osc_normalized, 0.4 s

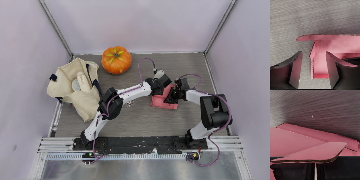R 286 -188 17, 36 41 -84, -22 -84 -50, 0. L 337 -111 78, 62 -10 -78, -17 -98 -1, 50. Camera -168 12 962, 50 1 -87, -1 -100 -2

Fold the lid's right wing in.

[0.000, 0.000, 0.000, 0.000, 0.000, 0.000, 1.00, 0.001, -0.005, -0.007, 0.014, 0.014, 0.000, 0.44]
